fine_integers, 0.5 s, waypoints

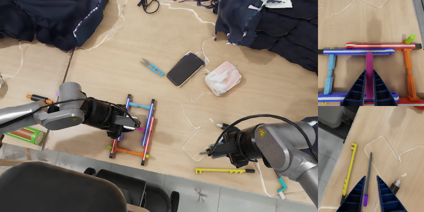R 273 -325 112, -15 24 -96, 88 48 -1, 22. L 273 9 37, 3 -59 -81, -100 -6 1, 14. Camera 189 -120 911, 21 6 -98, 26 -97 0
27350,-32470,11217,-14701,-24834,-1899,2217,27348,903,3748,19173,-18050,6210,1353

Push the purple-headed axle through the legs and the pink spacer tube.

30571,-43722,6280,-16228,-23354,-2815,2293,27246,772,3674,20556,-16823,6668,0
